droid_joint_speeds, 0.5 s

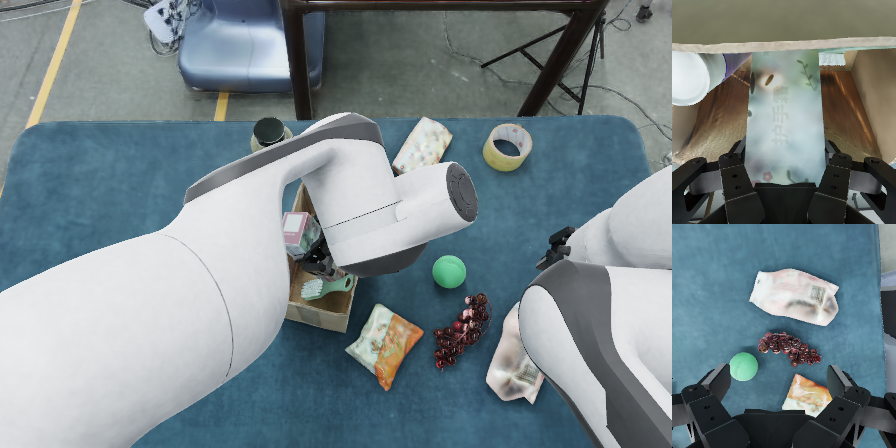R joints 8 -22 -14 -147 -6 126 54, 405 -298 253, 0 0 -100, -98 19 0, 85. L joints -9 24 -28 -111 45 106 -4, 513 43 159, 10 59 -80, -98 19 2, 55. Camera 248 -17 867, 39 2 -92, 3 -100 0

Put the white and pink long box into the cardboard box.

[0.00, 0.00, 0.00, 0.00, 0.00, 0.00, 0.00, 0.00, -0.02, 0.05, 0.02, 0.00, 0.03, 0.03, -0.04, 0.36]
